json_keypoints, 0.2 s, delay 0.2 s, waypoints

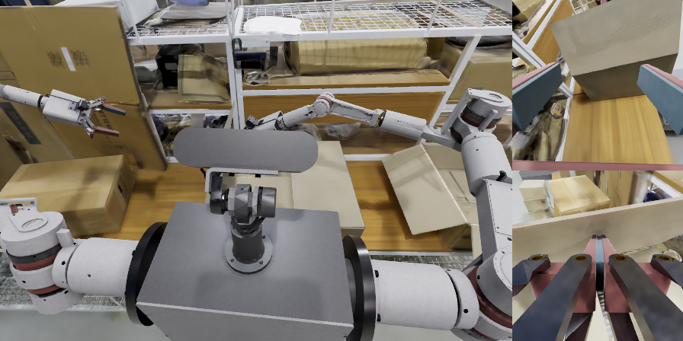R 557 130 434, 16 84 -51, 98 -19 -1, 0. L 517 469 517, 23 -85 -48, -94 -7 -33, 73. Base. Head 0 47. Camera -130 -41 981, 71 10 -70, 10 -99 -3
{"right": {"points": [537.8, 28.9, 496.1, 547.1, 131.9, 434.5, 566.8, 128.1, 434.3]}, "left": {"points": [489.2, 571.1, 574.0, 472.9, 466.0, 501.5, 560.4, 472.4, 532.1]}, "base": [0.0, 0.0, 0.000], "head": [0.000, 0.819]}

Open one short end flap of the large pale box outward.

{"right": {"points": [531.9, 50.3, 501.9, 543.2, 152.4, 439.0, 562.8, 148.2, 439.0]}, "left": {"points": [489.3, 575.5, 577.1, 473.6, 470.0, 505.5, 559.9, 476.3, 536.3]}, "base": [-0.1, 0.0, 0.000], "head": [0.000, 0.808]}
